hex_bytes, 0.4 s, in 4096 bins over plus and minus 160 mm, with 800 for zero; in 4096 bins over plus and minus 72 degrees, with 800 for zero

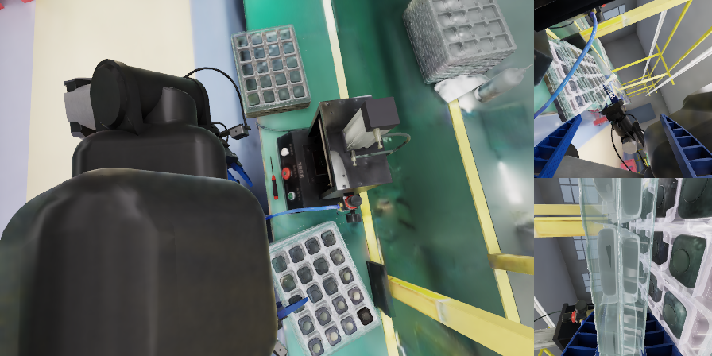R 103 811 -201, 91 15 39, -14 99 -6, 29. L -72 714 126, 62 -11 -78, -31 -94 -12, 102. Camera 923, 0 98 19, 100 0 0

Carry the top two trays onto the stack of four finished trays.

8027FF7F8800800800FFF800800800800800800010
